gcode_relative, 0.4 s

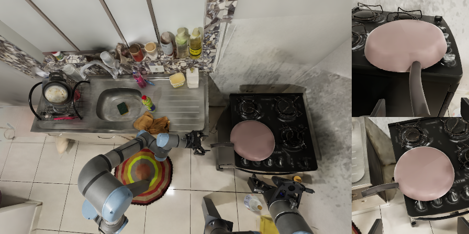R 371 -424 395, 50 0 -87, -2 -100 -1, 88. L 498 -200 116, 19 -85 -48, -95 -28 11, 87. Camera 349 -131 1118, 26 16 -95, 24 -97 -10

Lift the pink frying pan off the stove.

T2 G91 G1 X7.5 Y-49.8 Z-66.3 A0.4 B0.6 C5.3 S87.3
